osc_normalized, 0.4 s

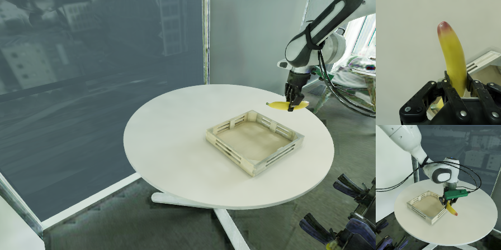R 587 -261 122, 2 0 -100, -77 64 -2, 34. Camera 231 554 563, 68 -48 -56, -60 -80 -4

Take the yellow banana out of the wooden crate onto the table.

[0.036, -0.233, -0.231, 0.000, 0.000, 0.000, 0.99]
